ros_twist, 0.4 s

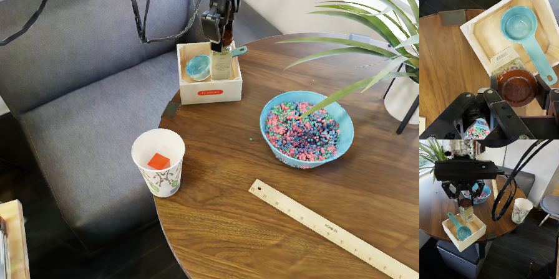R 634 289 143, -2 0 -100, 71 71 -2, 46. Camera 394 -283 639, 21 56 -80, 94 -35 0

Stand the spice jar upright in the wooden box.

twist: {linear: {x: 0.000, y: 0.000, z: -0.043}, angular: {x: 0.00, y: 0.00, z: 0.00}}
gripper: {position: 0.007}
